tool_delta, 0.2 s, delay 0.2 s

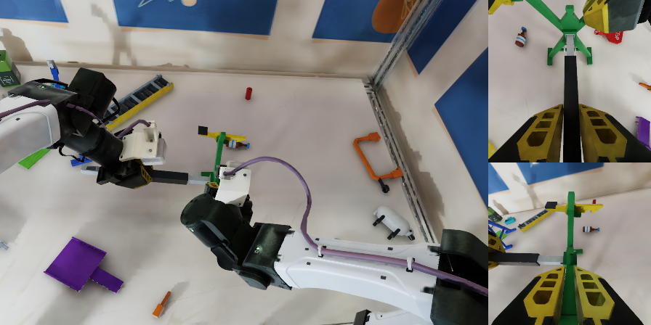R 18 579 305, -15 48 86, 98 18 7, 10. L -127 581 327, 56 82 4, 7 0 -100, 18. Camera 699, 10 84 54, 99 -12 0

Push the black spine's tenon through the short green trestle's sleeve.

R498501500500499499490 L500495506499505502487
